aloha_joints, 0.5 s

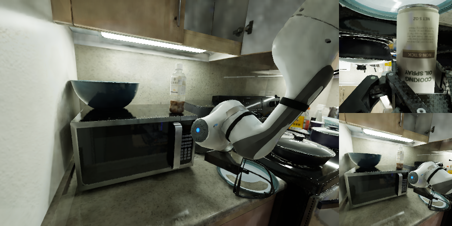R joints 5 16 8 -132 -76 107 143, 520 -108 145, 17 -90 -40, 97 21 -7, 52. Camera 169 468 413, 85 -48 -21, -48 -88 5
[0.093, 0.273, 0.133, -2.296, -1.332, 1.867, 2.494, 0.60]

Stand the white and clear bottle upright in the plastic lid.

[0.137, 0.464, 0.106, -2.154, -1.361, 1.702, 2.611, 0.14]
